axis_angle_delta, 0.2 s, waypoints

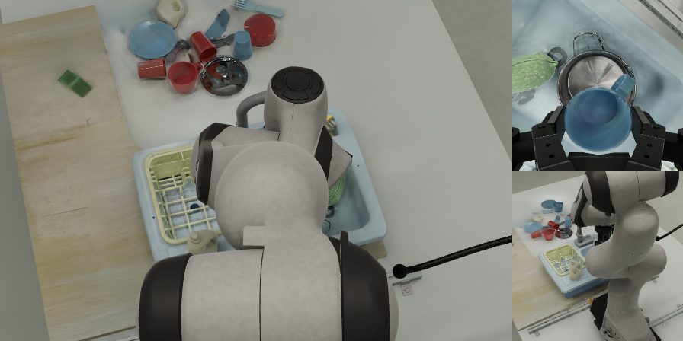R 287 -96 141, 0 -1 -100, -60 80 -1, 56. Camera -243 109 1294, 45 -12 -88, -26 -96 0

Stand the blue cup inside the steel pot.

position: 0.3 -0.5 -0.6; rotation: 0.02 -0.10 1.00 1.3; gripper: 1.5
